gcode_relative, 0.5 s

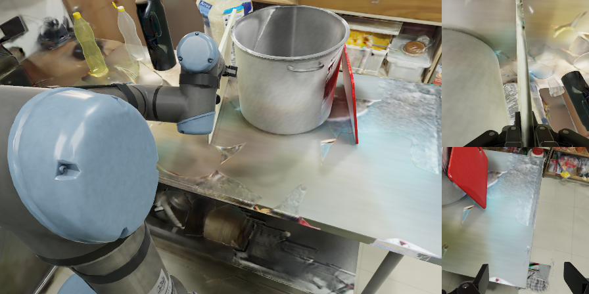R 370 -386 418, 48 1 -88, 3 -100 0, 88. L 614 229 288, 76 14 -63, -2 98 18, 13. Camera -118 4 773, 66 22 -72, 22 -97 -9

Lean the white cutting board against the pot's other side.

T2 G91 G1 X2.9 Y-3.5 Z0.1 A0.4 B0.0 C-0.1 S0.0
